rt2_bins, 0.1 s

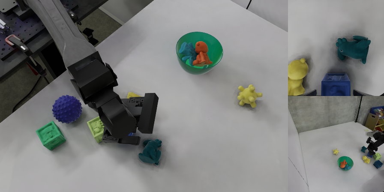R 550 -104 49, 34 22 -91, 51 -86 -2, 74. Camera 752 -237 701, -31 34 -89, 75 66 0

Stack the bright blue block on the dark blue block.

0 129 128 124 128 127 128 0
